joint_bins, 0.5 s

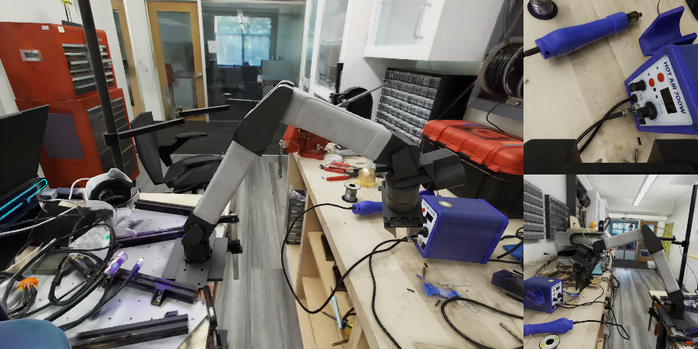R joints -10 119 99 -46 -32 -75, 487 -28 87, 43 46 -77, 89 -38 27, 22. Camera 131 -487 467, 4 90 -44, 100 -4 3

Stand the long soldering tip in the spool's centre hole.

88 162 141 149 77 159 74
